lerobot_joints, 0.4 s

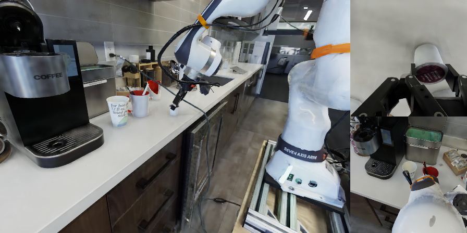R joints 25 1 -25 -148 55 171 -72, 515 -33 46, 40 13 -91, -31 95 0, 45. Camera 80 629 342, 50 -77 -41, -82 -56 6
{"j1.pos": 24.9, "j2.pos": 1.2, "j3.pos": -24.5, "j4.pos": -148.4, "j5.pos": 54.9, "j6.pos": 170.9, "j7.pos": -71.7, "grip.pos": 51}

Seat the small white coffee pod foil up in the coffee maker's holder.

{"j1.pos": 21.9, "j2.pos": -6.8, "j3.pos": -23.9, "j4.pos": -151.5, "j5.pos": 29.3, "j6.pos": 168.7, "j7.pos": -49.2, "grip.pos": 5}
